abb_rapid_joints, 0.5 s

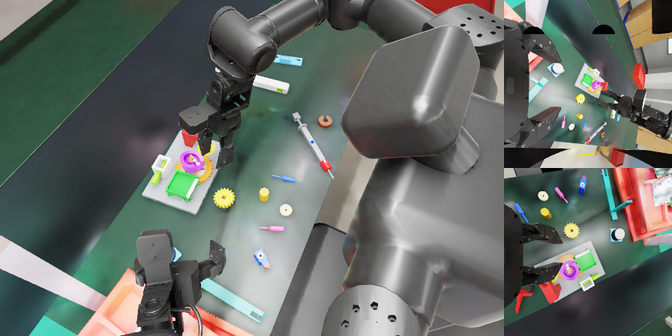R joints -82 -42 85 -111 -75 73 6, 432 -78 109, 11 23 -97, 95 -30 4, 52. L joints -76 100 -87 -145 73 34 -10, 336 176 191, 40 -57 -71, -82 -57 0, 108. Camera 101 321 886, 25 -46 -85, -88 -47 0
T_ROB_R: MoveAbsJ [-82.3,-41.6,84.7,-110.9,-75.2,73.4,6.1], vmax, fine, tool0;
T_ROB_R: g_MoveTo 51.6;
T_ROB_L: MoveAbsJ [-76.2,100.2,-86.6,-145.4,72.7,33.8,-9.9], vmax, fine, tool0;
T_ROB_L: g_MoveTo 107.8;

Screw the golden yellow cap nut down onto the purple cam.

T_ROB_R: MoveAbsJ [-92.9,-43.8,97.7,-124.7,-56.5,68.5,27.1], vmax, fine, tool0;
T_ROB_R: g_MoveTo 50.6;
T_ROB_L: g_MoveTo 107.6;
